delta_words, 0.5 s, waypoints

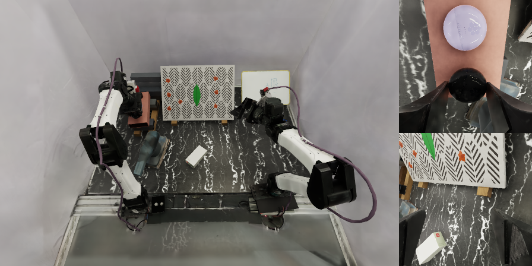R 187 674 522, -47 38 79, 79 58 20, 90. L -346 695 548, -5 90 43, 99 0 12, 50. Camera 852, -2 86 52, 100 2 0

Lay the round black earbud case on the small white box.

R right 0 L right 188 up 20 near 90 tipnear 1 cw 22 close 42
